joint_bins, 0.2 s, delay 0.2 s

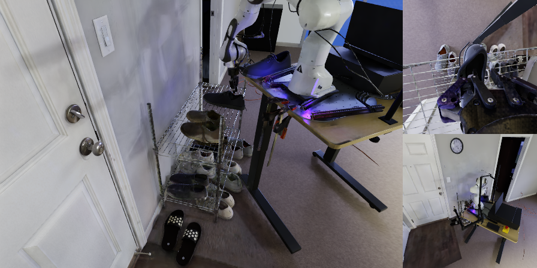R joints -77 67 -4 -98 9 148 -41, 73 -511 -204, -4 26 -97, 71 69 15, 37. Camera 827 752 570, -29 -73 -62, -93 37 0

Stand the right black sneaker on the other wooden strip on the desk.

127 130 129 132 128 126 129 106
